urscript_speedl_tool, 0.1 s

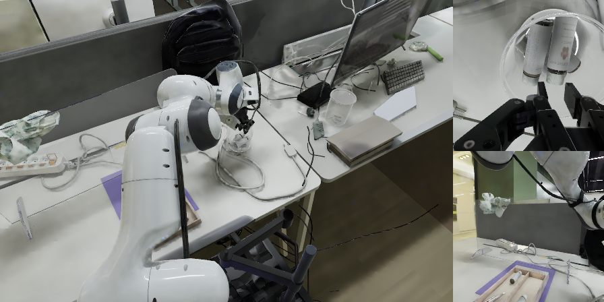R 66 906 932, 20 97 12, -71 6 70, 27. Camera 981, 0 75 67, 100 0 0

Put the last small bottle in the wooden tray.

speedl(in_tool([-0.003, 0.000, 0.001, 0.00, 0.00, 0.00]), a=5)
rq_move(179)
